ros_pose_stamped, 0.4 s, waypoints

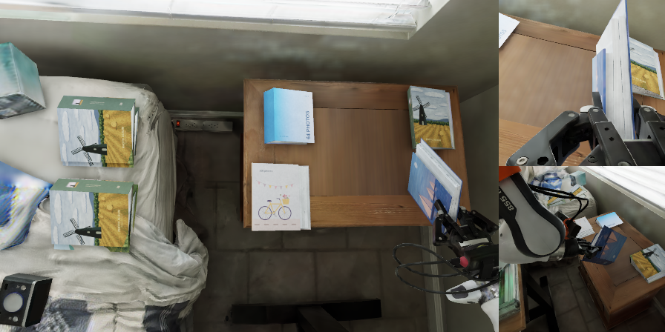R 435 -190 145, 85 5 -52, 14 -98 14, 27. Camera 427 323 876, 15 -9 -98, -5 -100 8
pose: {position: {x: 0.4346, y: -0.1905, z: 0.1455}, orientation: {x: 0.868, y: 0.096, z: 0.487, w: 0.026}}
gripper: {position: 0.0265}

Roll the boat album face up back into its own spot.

pose: {position: {x: 0.4380, y: -0.2131, z: 0.1393}, orientation: {x: 0.827, y: -0.313, z: 0.439, w: -0.158}}
gripper: {position: 0.0004}
